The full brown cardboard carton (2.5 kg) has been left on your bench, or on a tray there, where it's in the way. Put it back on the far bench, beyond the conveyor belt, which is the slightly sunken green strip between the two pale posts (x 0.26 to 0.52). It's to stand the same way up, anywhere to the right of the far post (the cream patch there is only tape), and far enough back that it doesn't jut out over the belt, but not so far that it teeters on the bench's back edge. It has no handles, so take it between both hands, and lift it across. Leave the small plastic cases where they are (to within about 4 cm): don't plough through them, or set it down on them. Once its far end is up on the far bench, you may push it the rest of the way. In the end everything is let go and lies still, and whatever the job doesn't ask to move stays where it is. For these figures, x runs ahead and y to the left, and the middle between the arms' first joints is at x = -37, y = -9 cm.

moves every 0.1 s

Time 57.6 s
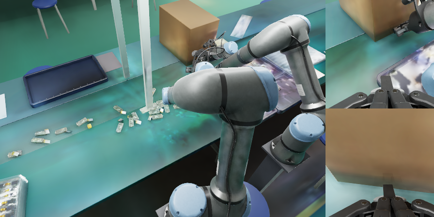C549 R564733566454569555577500564000 L547691487503561579600500496000

R499500503
R498500504
R499500504
R499500503
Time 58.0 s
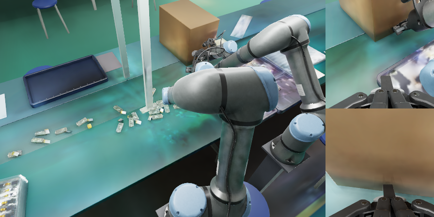C549 R564732567454569555577500564000 L547691487503561579600500496000

R499500503
R498499504
R498498505
R498498505
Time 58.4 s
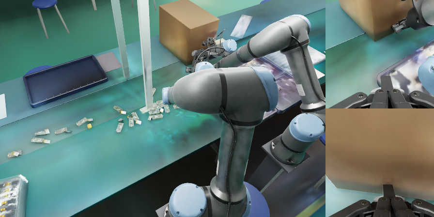C549 R563732569454570555577500564000 L547691487503561579600500496000

R497497506
R497497506
R497496506
R497497506
